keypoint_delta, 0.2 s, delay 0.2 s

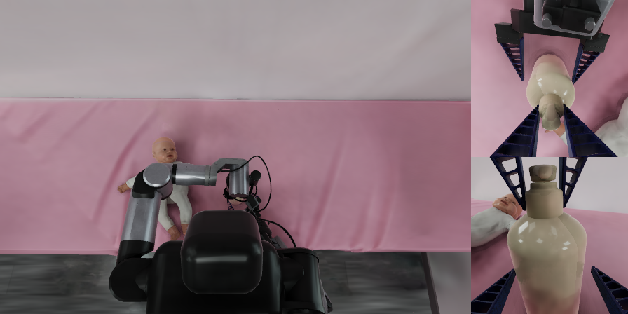R 10 1170 225, -53 10 85, 85 0 53, 97. L 4 1085 227, -1 100 0, -78 -1 -62, 31. Camera 1236, 0 94 34, 100 0 0

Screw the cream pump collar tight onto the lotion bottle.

R529489453495499496506500503 L502501501523501522479500478
